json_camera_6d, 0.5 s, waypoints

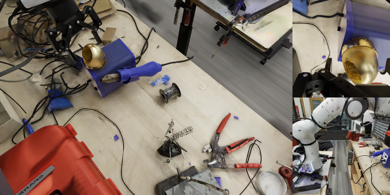R -172 -136 599, 30 68 67, 69 -64 34, 88. Camera 653, -1 -46 -89
{"arm": {"position": [-0.172, -0.136, 0.599], "rotation": [-0.663, -0.360, 0.656, 0.687, -0.640, 0.344], "gripper": 0.088}}

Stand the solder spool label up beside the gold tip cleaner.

{"arm": {"position": [-0.055, -0.102, 0.578], "rotation": [-0.970, -0.218, 0.110, 0.244, -0.854, 0.460], "gripper": 0.088}}
